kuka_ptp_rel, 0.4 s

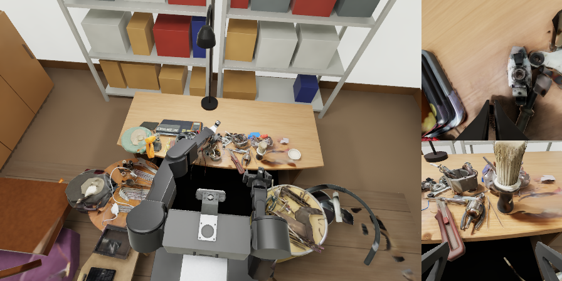R joints 5 4 -2 -105 -6 -1 32, 436 -230 78, 92 0 -39, -1 -100 -3, 99. L joints 65 4 -86 18 63 -1 -42, 675 49 29, 47 -4 -88, -49 -85 -22, 6. Camera -190 -6 1283, 56 3 -83, 9 -100 2

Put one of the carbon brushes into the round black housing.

L: PTP_REL {A1 -0.10, A2 -0.51, A3 0.01, A4 0.99, A5 -0.04, A6 0.40, A7 -0.12}
L: GRIP(3.1)
